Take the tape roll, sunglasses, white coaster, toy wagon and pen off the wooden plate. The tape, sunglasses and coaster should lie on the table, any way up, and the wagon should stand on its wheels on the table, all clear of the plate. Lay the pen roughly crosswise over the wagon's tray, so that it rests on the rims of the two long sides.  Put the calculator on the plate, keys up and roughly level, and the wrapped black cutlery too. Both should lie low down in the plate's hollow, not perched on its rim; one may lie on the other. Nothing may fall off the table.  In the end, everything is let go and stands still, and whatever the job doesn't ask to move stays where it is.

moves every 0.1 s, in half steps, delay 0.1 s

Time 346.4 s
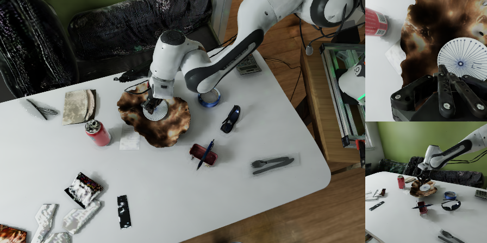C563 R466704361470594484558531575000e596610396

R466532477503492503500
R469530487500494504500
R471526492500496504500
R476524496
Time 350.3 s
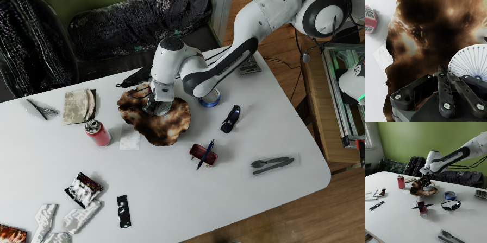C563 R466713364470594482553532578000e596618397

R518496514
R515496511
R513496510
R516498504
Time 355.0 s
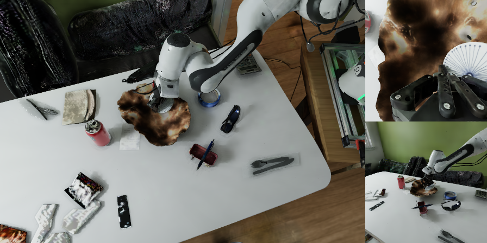C563 R469712368469594484554531578000e597610402

R506466500
R507448503
R512426512
R516406518497502501500
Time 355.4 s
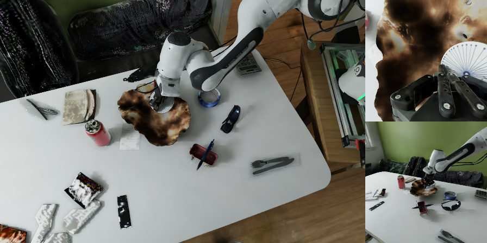C563 R471711369470594484554531578000e597609403

R529402529494508500500
R540406534491512501500
R534426523491510501500
R532436516490510502500
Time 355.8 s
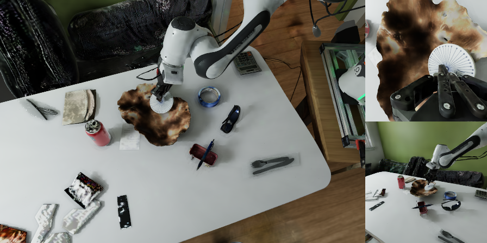C563 R475702378470594485558530576000e601598409

R527444507490510504500
R521446502489510506500
R515444500489508506500
R504448491491506507500
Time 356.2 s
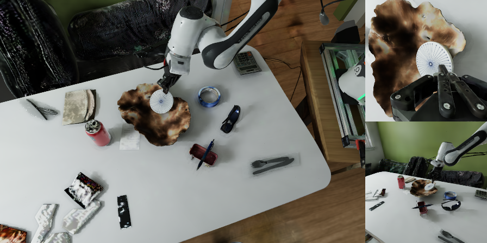C563 R481700383471594485562531572000e604591414

R497448486491504507533
R492450484491504507533
R490450483491504507530
R489450485492504508521
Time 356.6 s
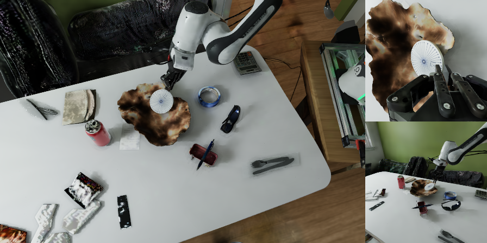C563 R485698386471594484565532569017e607587417

R486450486492502508513
R486448486492502508500
R484450482492502508500
R480452481492502508500
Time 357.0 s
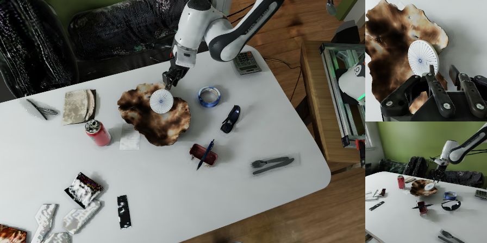C563 R487697388471594484567532567034e608585418

R476454475494500508500
R473456471494500508500
R471456471494498508500
R470456472494498508500
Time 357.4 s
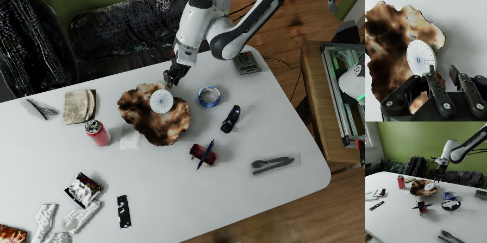C563 R487696389471594484567532566034e609583419

R474462478497498507500
R479474487498498506500
R486488496
R491500501
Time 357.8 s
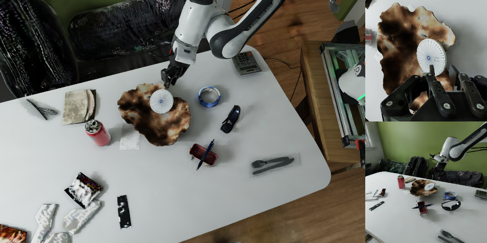C563 R485691385468593482566536566034e609582418

R492506503
R493506501
R495506502
R495508502
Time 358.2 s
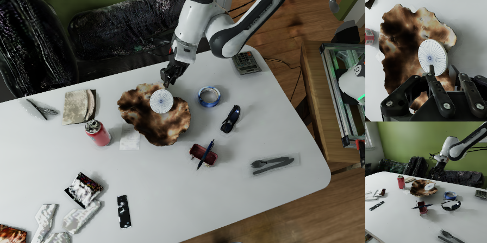C563 R484690385468593482566536566034e609582418

R496508500
R496508500
R497506501
hold
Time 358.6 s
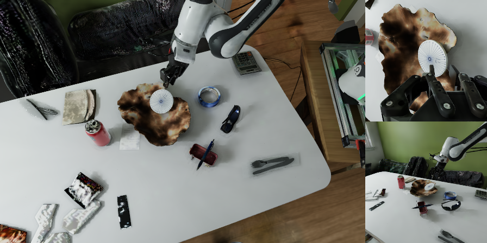C563 R484691386468593481565536566034e609583418

hold
hold
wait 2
R499516497501498498500
R499532497502496496500
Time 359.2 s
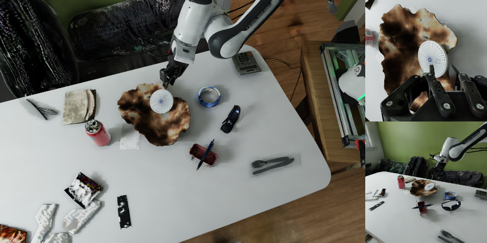C563 R484691386467593481565537566034e609584418

R497550497502494494500
R496558498502494494500
R497556501502494494500
R496544505504496495500
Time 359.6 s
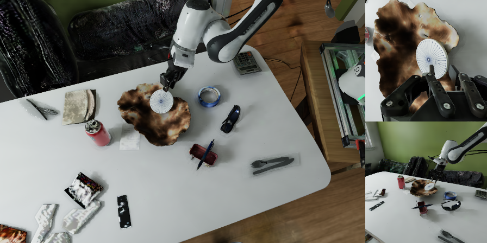C563 R484697384469593480564536568034e607587418

R495534507504496495500
R497526507504498495500
R497524507504498495500
R500524506504498495500
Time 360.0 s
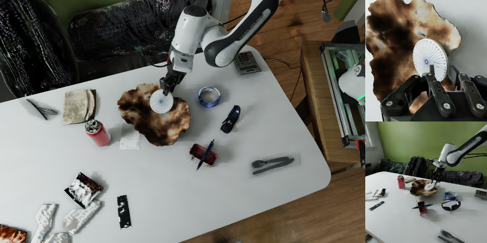C563 R483702384470593479564535569034e605591417

R501518507503498497500
R501520507
R501520509
R501518509
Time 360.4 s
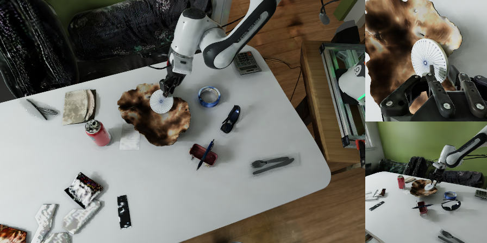C563 R483704384471593479563535569034e604593417

R501514509
R501508507
R500504506
R499504508
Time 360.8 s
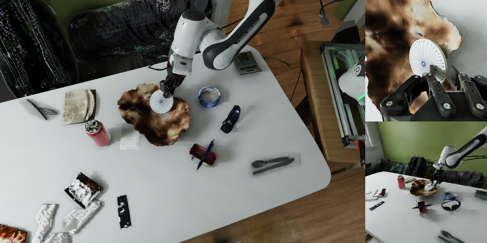C563 R483706384471593479564535569034e604594417

R500504506
R502504505
R503502503503500497466
R504502502501500498466
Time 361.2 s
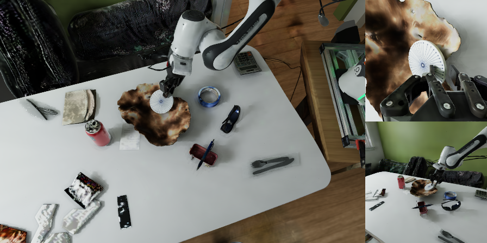C563 R483706385471594480563534570033e604594417

R502500501501502498470
R506504502501502498477
R507506503501502498478
R507506503501502498478
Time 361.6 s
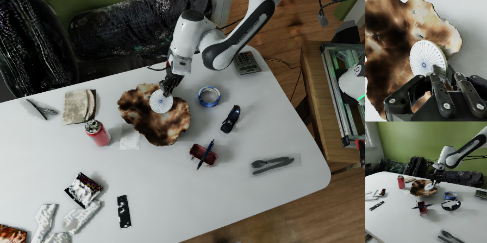C563 R482706385471594480562534570023e604594417

R507506503
R507506503
R507506503
R507506503
R507506503
R507506503
R507506503
R507506503
R507506503
R507506503
R507506503
R507506503
R507506503
R507506503
R507506503
R507506503
R507506503
R504496500
R502486496
R499474491
R498464488
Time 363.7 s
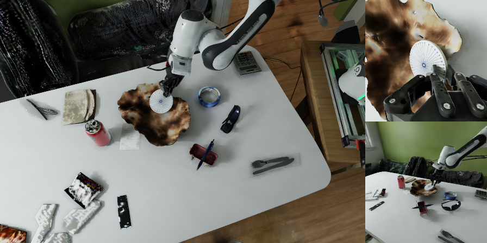C563 R482706385471594481563534570022e604594417

R491454479
R487446473
R481442464499500497481
R473442456498500499483
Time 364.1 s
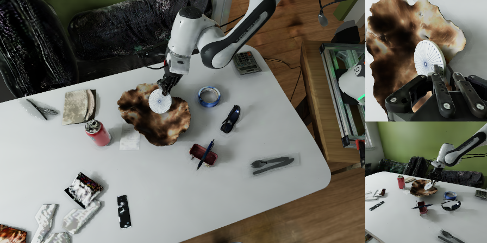C563 R481701383472594482563533570017e604593415

R473430456498500499484
R474420459497500501486
R484396472496500500488
R494376484496502500490
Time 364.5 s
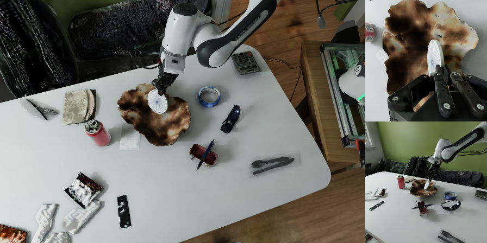C563 R477693378472594483563532570010e603591412

R512378507494516504492
R527386524492530508493
R547420537492540510493
R562452543491546511493
